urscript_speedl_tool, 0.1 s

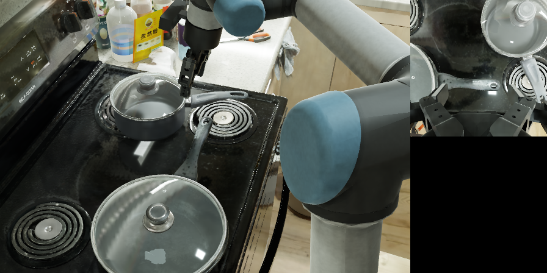R -29 662 901, -19 98 -1, 31 6 95, 85. Camera 944, 0 67 74, 100 0 0

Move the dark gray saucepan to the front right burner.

speedl(in_tool([-0.056, 0.184, 0.049, -0.02, 0.07, -0.31]), a=5)
rq_move(0)
